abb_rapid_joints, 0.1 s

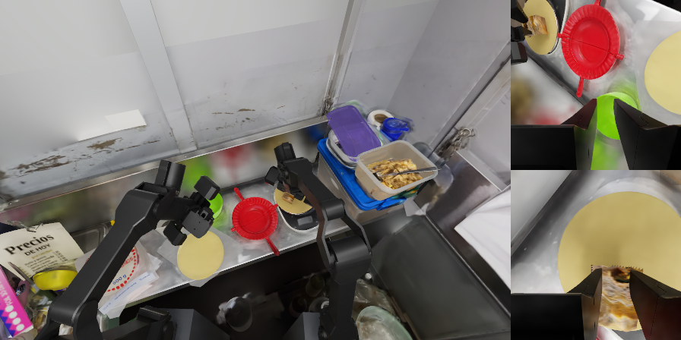R joints 15 112 86 -45 12 43, 438 -147 80, 36 -12 -92, -49 -87 -8, 20. L joints -13 73 68 -56 16 116, 285 117 197, 38 -37 -85, -62 57 -53, 15. Camera -44 -46 814, 62 4 -79, 3 -100 -3
T_ROB_R: MoveAbsJ [15.2,112.4,86.2,-44.8,12.4,43.3], vmax, fine, tool0;
T_ROB_R: g_MoveTo 19.7;
T_ROB_L: MoveAbsJ [-12.7,72.9,67.5,-56.4,16.2,116.2], vmax, fine, tool0;
T_ROB_L: g_MoveTo 14.9;

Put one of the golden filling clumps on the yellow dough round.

T_ROB_R: MoveAbsJ [15.2,112.7,85.7,-44.1,12.5,43.1], vmax, fine, tool0;
T_ROB_R: g_MoveTo 14.6;
T_ROB_L: g_MoveTo 16.9;
